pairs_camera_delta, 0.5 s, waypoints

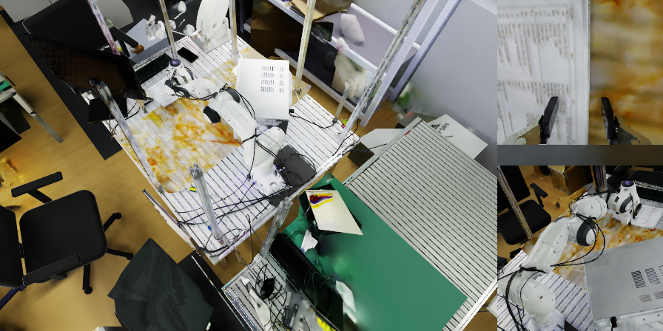R -470 -495 2185, -12 34 93, 70 69 -16, 50. Camera 1745, 0 -46 -89

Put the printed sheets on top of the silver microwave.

position x=-1 y=+1 z=+3 rotation rx=+0.1 ry=-0.1 rz=+0.0 grip=-50
